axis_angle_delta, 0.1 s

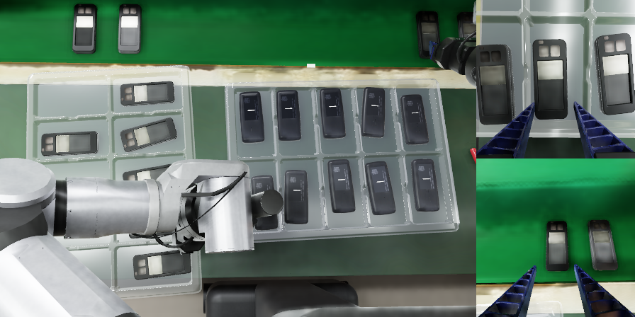R 534 -282 68, 67 1 -74, 1 -100 0, 56. L 181 271 18, -3 38 -93, 100 8 1, 56. Camera 144 196 862, 18 -6 -98, -1 -100 6

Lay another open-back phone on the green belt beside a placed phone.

right position: 0.0 -0.2 0.1; rotation: -0.09 -0.63 -0.77 0.3; gripper: 5.6
left position: 0.0 0.0 0.0; rotation: -0.04 0.37 -0.93 0.1; gripper: 5.6
